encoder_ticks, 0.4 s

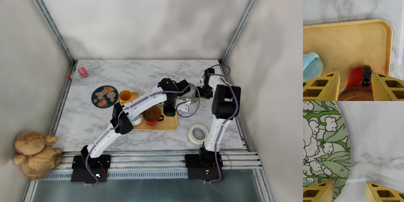R joints -7 116 81 -46 -2 0, 404 -352 14, 15 2 -99, -13 -99 -4, 36. L joints -60 142 150 -90 -1 37, 244 -127 132, 8 -12 -99, -99 13 -9, 34. Camera -189 -13 951, 52 -1 -85, -1 -100 0
1974,3373,2966,1529,2020,2047,36,1365,3659,3755,1027,2041,2473,34

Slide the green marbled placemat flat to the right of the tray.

1942,3320,2897,1535,2042,2041,36,1365,3659,3755,1027,2041,2473,35
